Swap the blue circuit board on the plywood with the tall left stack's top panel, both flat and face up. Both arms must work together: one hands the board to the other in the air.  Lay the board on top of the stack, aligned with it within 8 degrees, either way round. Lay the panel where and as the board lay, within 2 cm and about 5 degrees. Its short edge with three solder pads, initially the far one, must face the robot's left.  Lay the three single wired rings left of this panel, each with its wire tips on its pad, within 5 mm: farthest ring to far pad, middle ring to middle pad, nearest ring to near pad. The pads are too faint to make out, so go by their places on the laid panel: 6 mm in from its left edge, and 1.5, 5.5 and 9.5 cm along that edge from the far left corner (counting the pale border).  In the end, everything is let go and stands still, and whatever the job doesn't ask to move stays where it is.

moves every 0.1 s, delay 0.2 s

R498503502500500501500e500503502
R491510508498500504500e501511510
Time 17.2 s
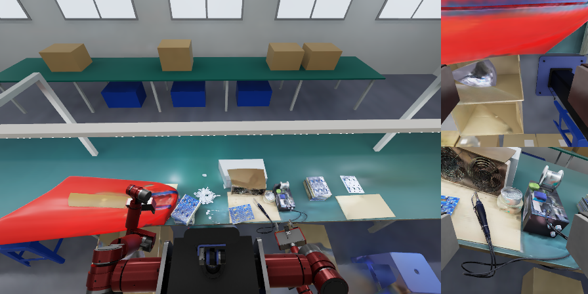C547 R596788355497538593596476513078e599757223 L381787372501600501600499503077e379766327

R481518517497501508500e502521520
R471523526496500511500e502528530
R463528531494499511500e502533539
R456529535493498511500e502534548
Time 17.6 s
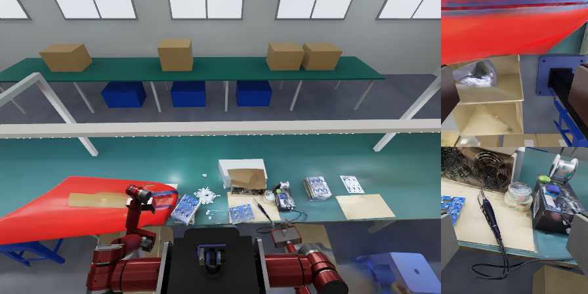C547 R588797361494543590598488513078e600764231 L381787372501600501600499503077e379766327

R453529538492497509500e503532555
R453526538491496506500e503529561
R457524536490496503500e502523563
R464520535490497500500e502516563
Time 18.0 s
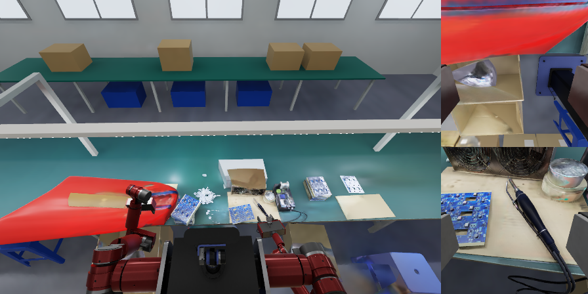C547 R568812376484555582598503517078e600776253 L381787372501600501600499503077e379766327

R472515532491497498500e502510560
R482511528493498496500e502505552
R490507523495500495500e501501543
R495504518496500496500e501499533
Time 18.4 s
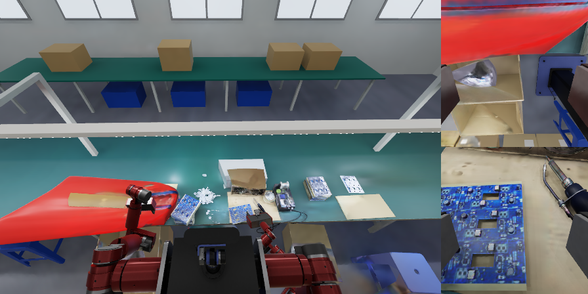C547 R556821388483567572598504520078e600782276 L381787372501600501600499503077e379766327

R498501511498500497500e501499519
R500499505e500499507
hold
hold
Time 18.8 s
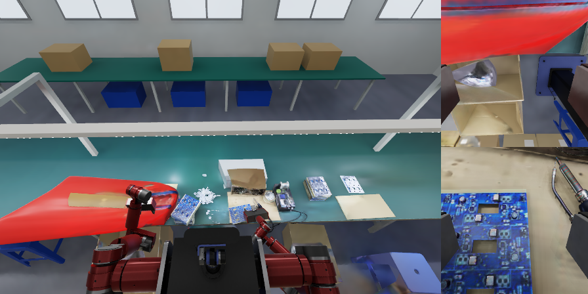C547 R554822392487571569598500519078e600782287 L381787372501600501600499503077e379766327

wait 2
L502500500e501500501
L507501502499497501500e504499502
L513503503498493502500e508498504
L519504504497491503500e512497506
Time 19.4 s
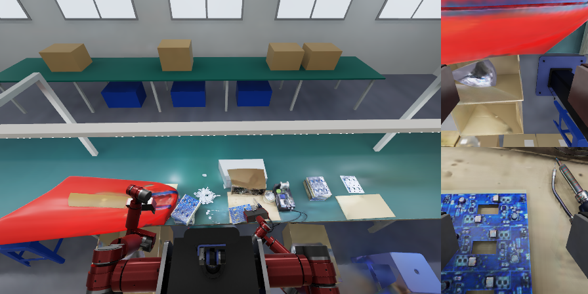C547 R554822392487571569598500519078e600782287 L382787373500600500600500505077e380765327

L525504506497490504500e515496507
L528503506498489505500e518495508
L530502506499487506500e520494508
L532501506500486507500e521493509
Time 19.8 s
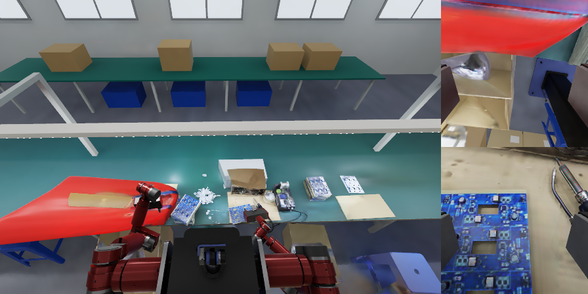C547 R554822392487571569598500519078e600782287 L392789375494600496597507522077e386764330

L532500506501487508500e521492508
L531498506503487508500e521492508
L529497505504487508500e521492507
L526496504505489508500e519492506
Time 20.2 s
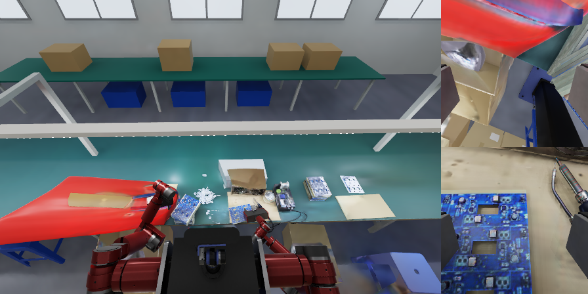C547 R554822392487571569598500519078e600782287 L405789378483598495588517544077e394761334

L523495504506491507500e517492505
L519496504505492506500e514493504
L514496503504494504500e511494503
L508497501503497502500e506497501
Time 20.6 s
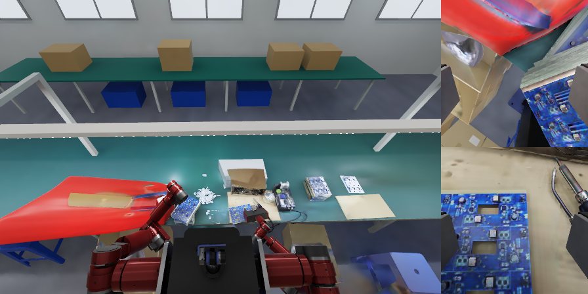C547 R554822392487571569598500519078e600782287 L414788380474596498579523558077e400758336

L503499500e502499500
hold
hold
hold
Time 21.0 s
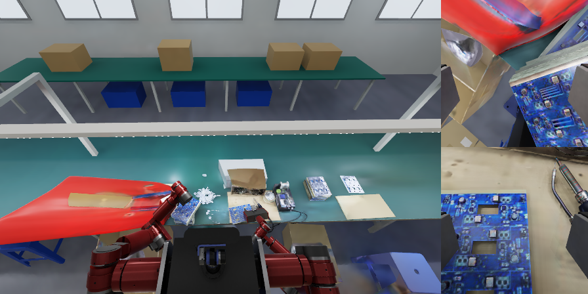C547 R554822393487571569598500519078e600782287 L417787380471596501575523562077e403757336

hold
L502501501500499501500e501499500
L506503502502497502500e504499500
L512505503505494504500e508499499
L517507503508491505500e511498499
L521507504510490506500e513498498
L523508505512490506500e515497498
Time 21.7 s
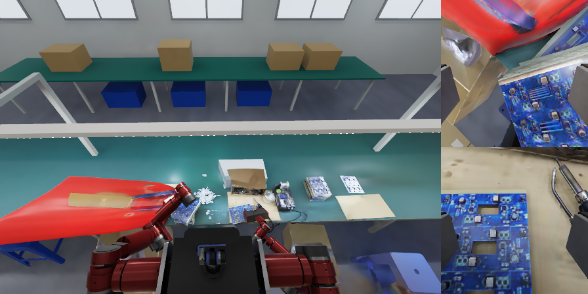C547 R554822393487571569598500519078e600782287 L421789382465594505567521571077e406756336

L524507505514491505500e515497497
L523506504514491505500e515497497
L521504504514492504500e514496498
L518502504513494503500e512497498
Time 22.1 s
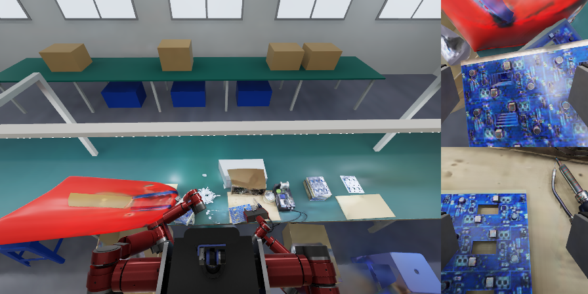C547 R554822393487571569598500519078e600782287 L431792384455588517553510584077e412755335

L514502504510496502500e509498498
L508501502505498500500e506499498
L503500500e502500499
hold
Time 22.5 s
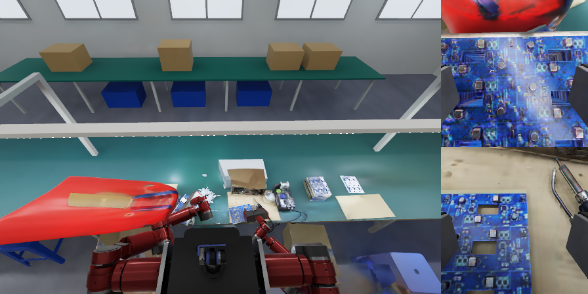C547 R554822393487571569598500519078e600782287 L437792386451583527547499588077e416754335

hold
hold
hold
R500502501500500500465 L500502500500500500494
R500504501500500501465 L500503501500500500494
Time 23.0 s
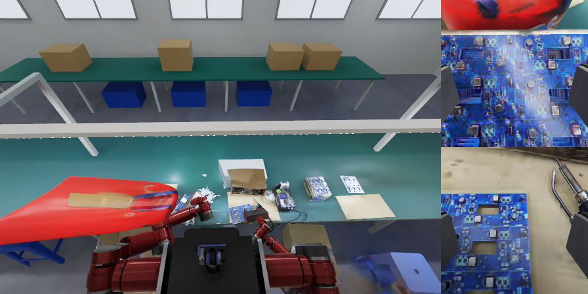C547 R554822393487571569598500519078e601782287 L438793386451583527547499588077e417754335

R500505501500499501483 L500504501
R500505500 L499503500e507507490
R500504500 L499503500501499501500e509508488
R500504500 L502505497
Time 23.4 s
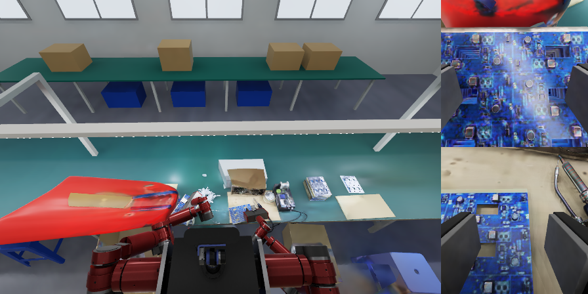C547 R554823393485570570598501520046e601782287 L437793387451583528547498588072e417754334

R500503500 L501503499
R500503500 L500502500
R500503500 L500502500
R499502500 Le505504493
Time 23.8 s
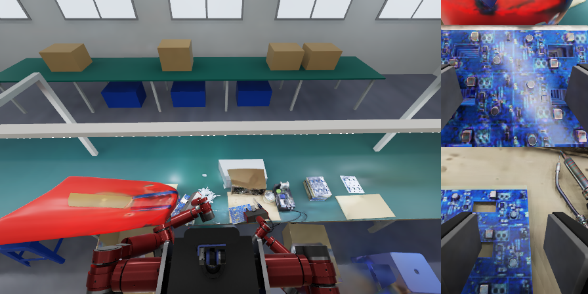C547 R554825393485570570598501520045e601782287 L438795386451583527546498589072e419756331

R499501500 Le505505492
R500502500 L501503499
R500503500 L500503500
R500502500 L499502500
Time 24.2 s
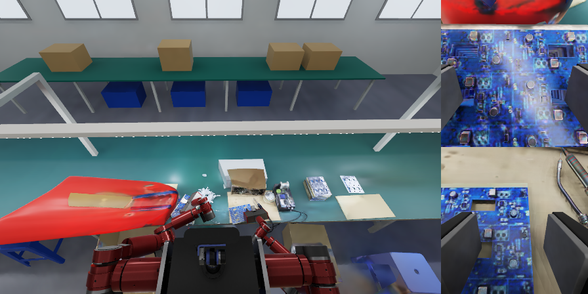C547 R554826393485570569598501520045e601782287 L438796386451583527546498589072e420757330

R500502499 L499502500
R499503499 L500503500
R500503500 L500503500e505504493
R500502500 L499502500e505504492
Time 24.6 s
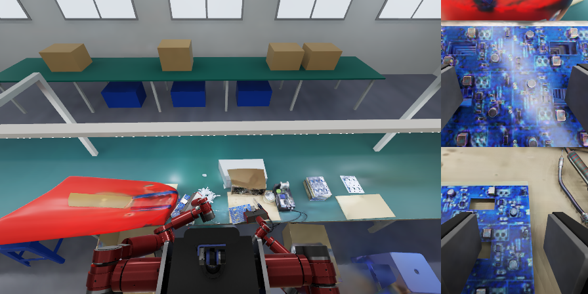C547 R554827393485570570598501520045e601782287 L438797386451583527546498589072e420757329

R500502500 L500503499
hold
hold
hold
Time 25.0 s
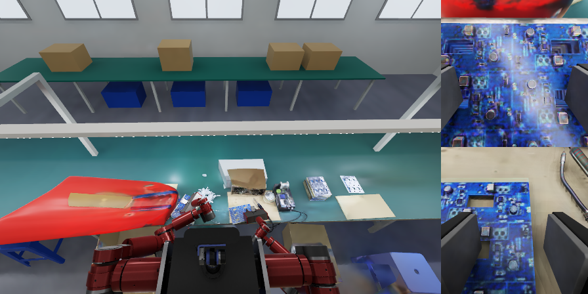C547 R554827393485570569598501520045e601782287 L438797387451583528546498589072e421758328

hold
hold
hold
hold
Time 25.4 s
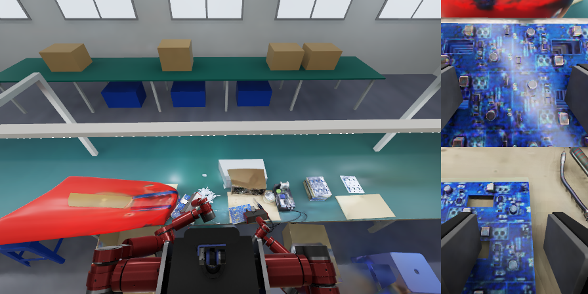C547 R554827393485570569598501520045e601782287 L437797387451583527546498589072e421758328

R500500500501500500490 L500500500500500500490
R500500500501500500490 L500500500500500500490
R500501499500500500481 L500500500500500500481
R500500500500500500482 L500500500500500500481
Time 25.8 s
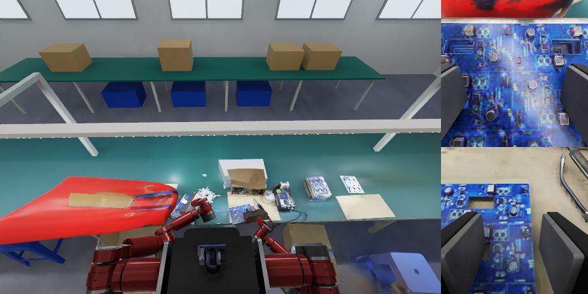C547 R554827394485570570598500520036e601782287 L437797387451583527546498589064e422758328

R500500500500500500490 L500500500500500500486
R500500500500500500490 L500500500500500500490
R500500500500500500490 L500500500500500500490
L500500500500500500490
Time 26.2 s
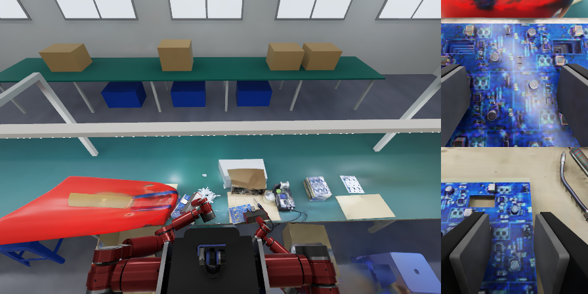C547 R554827393485570570598501520029e601782287 L437797387451583527546498589059e422758328

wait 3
R499495500 L500495500
R499489500 L500490500
R496488500501499500490 L501490501500508500490
R494489501501498500490 L501493502500516500490
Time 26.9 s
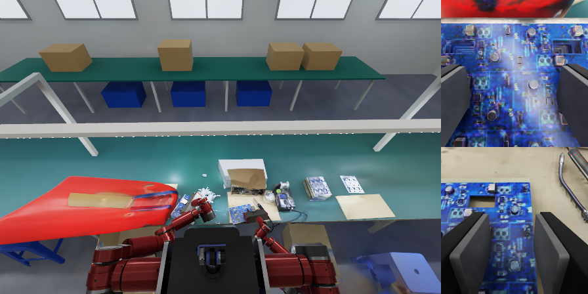C547 R554825393486570570598501520029e601782287 L437795386450582527546499589059e420759328

R492491501500497500490 L499498501500518500490
R491491501500497500490 L499500501500518500490
R491491501500497500490 L500501501500518501490e488516489
R490491501500497500490 L500501501500518501490e490516486
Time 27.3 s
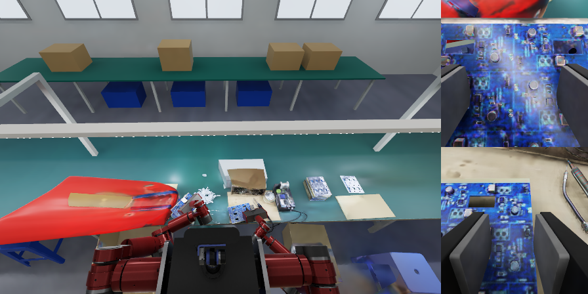C547 R551821393483570569597500524029e600781289 L438793387460583539569498573059e415762327

R490490501500497500490 L501503499499517500490
R490490501500496500490 L500502500500517500490
R490491502501497500490 L499501501500518500490
R491491502501497500490 L499501501500518501490e489513486
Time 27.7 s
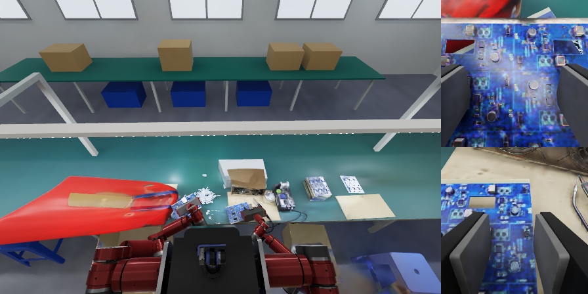C547 R547818393479571568596500529029e600781291 L439793388472583549586499551059e409768323

R490491501500497501490 L499500500500517501490e493514483
R490491501500497500490 L502502497499517499490
R490491501500497500490 L500501500500518500490
R490491501500497500490 L499501500500517501490e487508490
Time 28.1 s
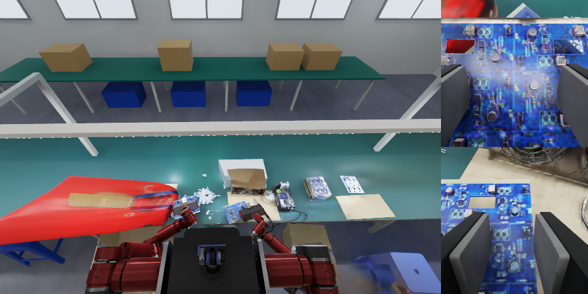C547 R543814393477570567594500533029e599781294 L440793388487583555597499524059e403772319

R490491501500496500490e505497511 L500501500500517501490e492509487
R490491501501496500490e507496512 L501502499499517500490
R492491502501497500490 L500501500499518500490
R491492501500497500490 L499500500500518500490e486504494
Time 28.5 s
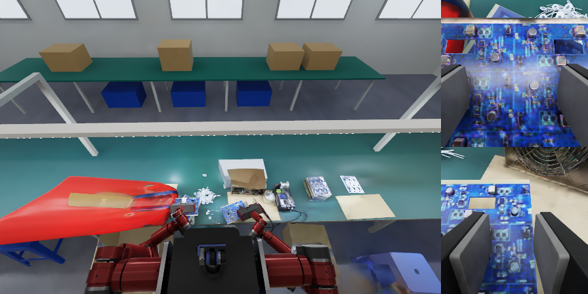C547 R538811393473570566592500538029e599780297 L441794388502583556600500496059e396775316

R490492501500497500490 L499499500501517501490e489505492
R489492501500497500490 L501501498500517500490
R489492501500497500490e504495513 L500501500500517500490
R489491501501496500490e506495514 L498500501500517501490
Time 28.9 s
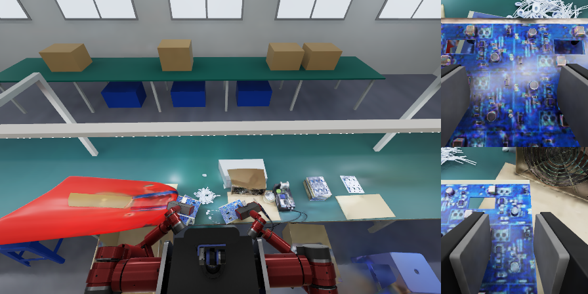C547 R534808394470571564591500542029e599779301 L442794388518583553595500467059e389776315

R491492502501496499490 L498499500500518501490e485498502
R490493501500497500490 L499499500501517500490e486497502
R489492501500497500490 L500500500500517500490
R489492501500496500490e503494514 L498500501500518501490
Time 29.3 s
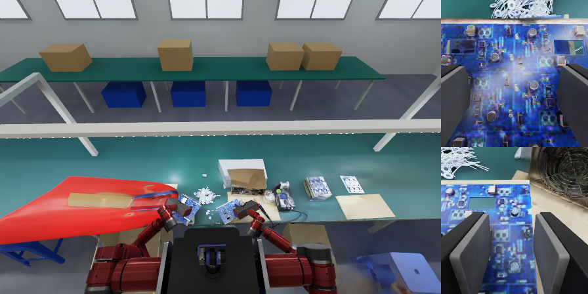C547 R529805394467570563588500547029e600777306 L442794387532583546582501442059e380774316

R489492502501496500490e505493515 L499499501501517500490
R491493503501497500490 L499499500501517501490
R490493501500497500490 L498499500500517501490
R489493501500496500490 L498499501500517500490
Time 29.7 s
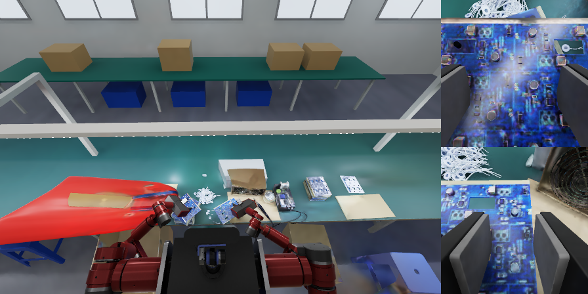C547 R525802394463570561586500552029e600775311 L443794386543583536562501421059e372771320

R488493501500496500490 L498499501501517500490
R489493501500497500490e503492514 L498499501501517501490
R489493501501496500490e505491515 L499500501500517501490
R491493502501496499490 L499499501500517500490
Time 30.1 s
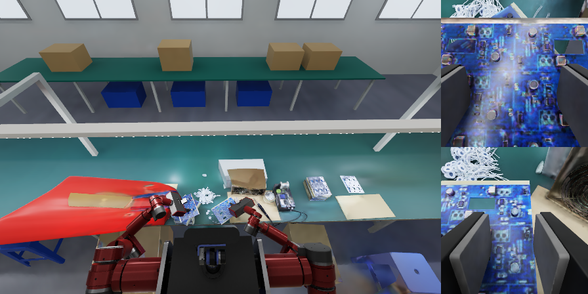C547 R519799394460571558583501556029e598774314 L443794386552583522537502407059e366765325

R490493501500497500490 L498498501501518500490
R489493501500497500490 L498499501501518501490
R489494501500496500490e501491514 L499499501501517500490
R489493501500496500490e503490514 L500498500501516500490
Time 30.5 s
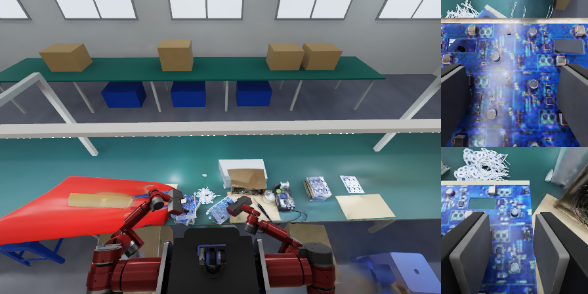C547 R515797394457571556579500561029e598771319 L443794385555583507509502400059e364759330

R495495502 L500498501500509500490
R494496501501498500490 L500499501500508500490
R492496500 L500501499500512500490
R494496501500498500490 L500500500500511500490
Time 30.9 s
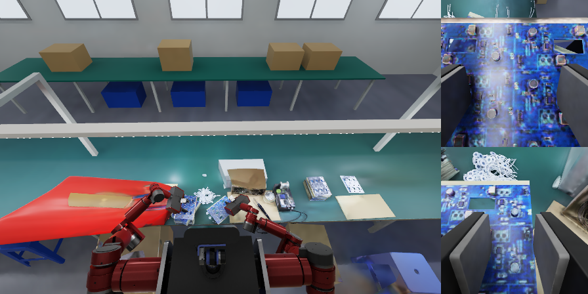C547 R512795394455571554576500564029e598768323 L442794385556583497490503401059e365754335

R494496501e504491511 L500500501501510500490
R494496501500498500490e505490512 L500500500501510500490
R495496501 L500500500500509500490
R496496501500498500490 L500500500500508500490
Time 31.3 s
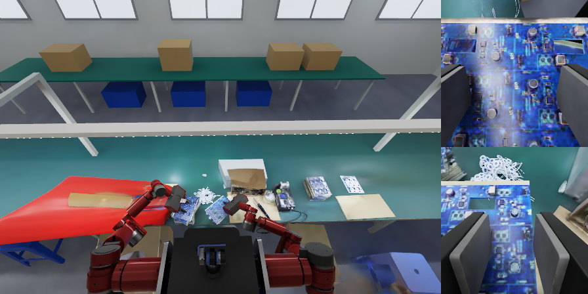C547 R509793394453571553574500567029e598766326 L442795384555583488473503404059e367751339

R495497500 L501499500500507500490
R496497501501499500490 L501499500500506500490
R496497500e503494507 L500500500500506500490
R497498500500499500490e503492508 L500500500500506500490
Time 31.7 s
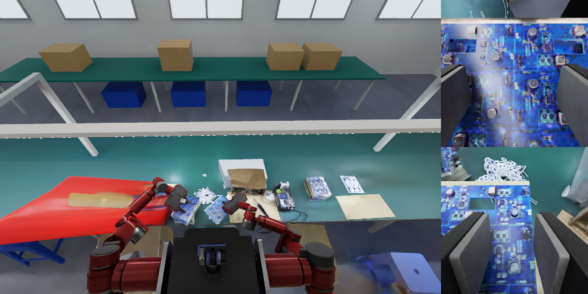C547 R507792394452571552573500568029e598765328 L442795384553583482463503407059e370748341

R498498502 L500499500500505500490
R497498501500499500490 L500500500500504500490
R498498500 L501500501500503500490
R498499500500499500490
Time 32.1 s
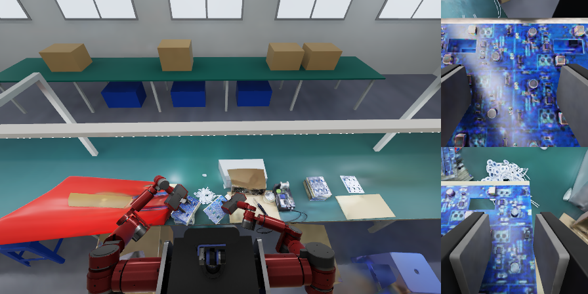C547 R505791394451571551572500569029e598763330 L442795384551583477455503411059e372746343

R498499500 L500500500
R498498501
R498498500500499500490e502494506 L500501500
R498498500e503493506
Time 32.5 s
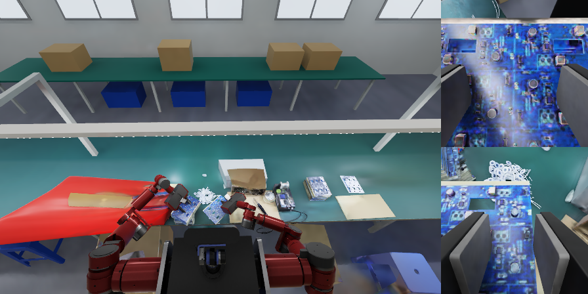C547 R505791394450571551571500570029e598762331 L442795384551583476454503411059e373745344

R499499502
R498499501500499500490 L500501500
R498498500 L500502500
R498498500
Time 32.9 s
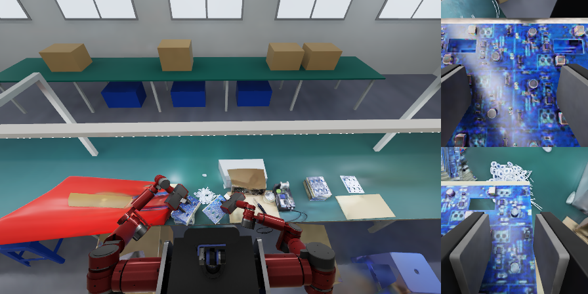C547 R504790394450571550570500571029e598761332 L442795384551583476454503411059e373745344

R497499500 L500501500
R498499500500499500490 L500501500
hold
hold
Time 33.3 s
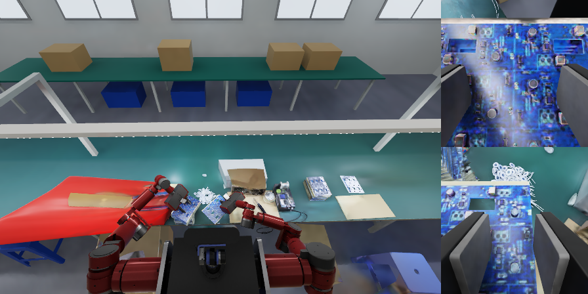C547 R503790394449571549570500572029e598760333 L442796384551583476454503411059e373746343

hold
hold
L500501500500500500514
L500500500500500500513
hold
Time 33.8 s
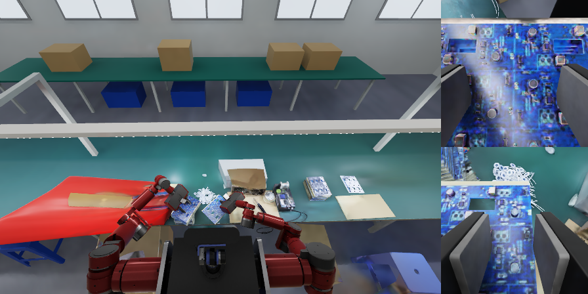C547 R503790394449571549569500572029e598760333 L442796384551583476454503411068e373746343

hold
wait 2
L500494500
L500488500
L500486501
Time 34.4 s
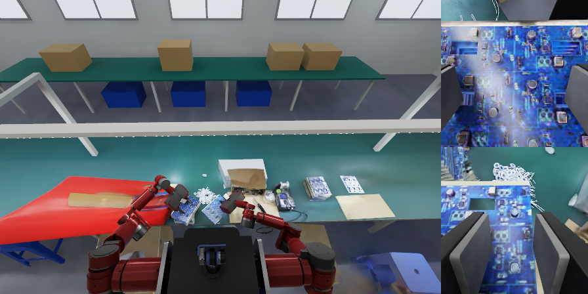C547 R503790394449571549569500572029e598760333 L442795384551583476454503411072e373745344

L500486501
L500486500
L500486500
L500486501
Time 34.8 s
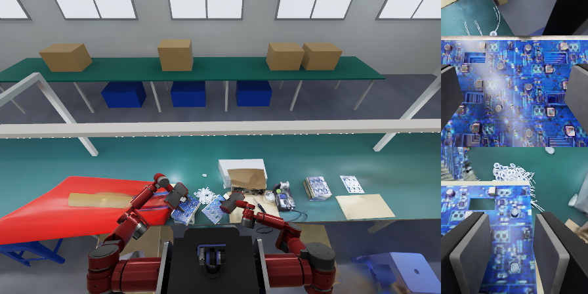C547 R503790394449571549569500572029e598760333 L442789384551583476454503411072e372743345

L499486501
L499486501
L500486501
L500492501
